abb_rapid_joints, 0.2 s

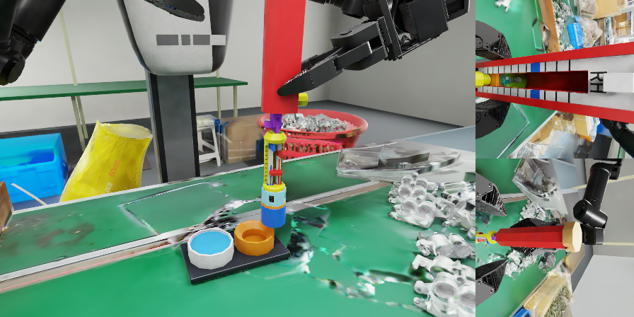R joints -15 -36 -4 -145 -32 70 54, 388 -72 419, 31 85 -42, 94 -34 0, 62. L joints -69 48 -79 -84 48 -2 -71, 429 42 308, -30 -84 -45, -94 34 -1, 47. Camera 835 -222 366, -85 39 -34, 42 91 -2
T_ROB_R: MoveAbsJ [-14.9,-35.9,-4.1,-145.2,-32.5,70.0,53.8], vmax, fine, tool0;
T_ROB_R: g_MoveTo 62.4;
T_ROB_L: MoveAbsJ [-68.8,48.3,-79.5,-84.0,47.6,-1.7,-70.5], vmax, fine, tool0;
T_ROB_L: g_MoveTo 46.9;

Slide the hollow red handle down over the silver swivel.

T_ROB_R: g_MoveTo 62.9;
T_ROB_L: MoveAbsJ [-68.7,48.6,-79.7,-86.6,47.6,-0.3,-68.4], vmax, fine, tool0;
T_ROB_L: g_MoveTo 31.3;
